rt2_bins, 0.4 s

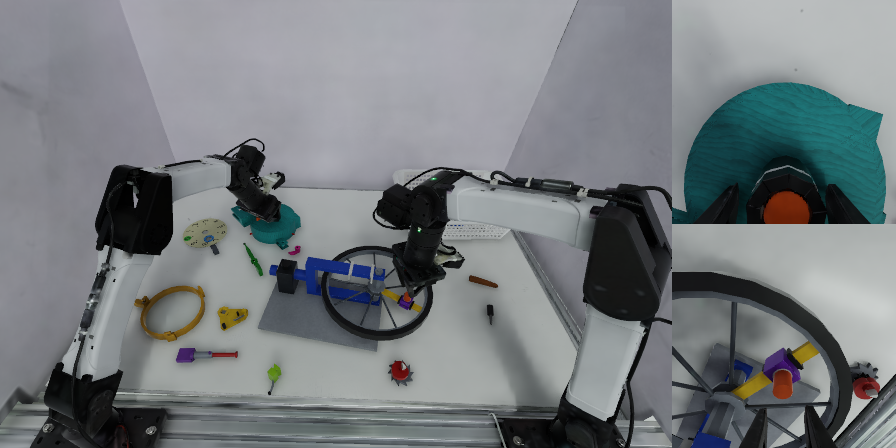R 250 -151 121, 0 1 -100, -94 -35 0, 25. L 547 204 62, 41 -24 -88, -51 -86 0, 50. Camera -174 11 666, 75 0 -66, 2 -100 2

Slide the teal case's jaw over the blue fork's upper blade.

0 128 128 128 128 128 128 191 129 128 127 128 128 128 121
